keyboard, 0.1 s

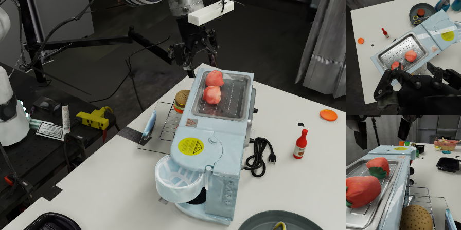R 83 579 904, 27 92 -29, -74 1 -67, 84. Camera 860, 0 63 78, 100 1 0

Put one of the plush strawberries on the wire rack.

-
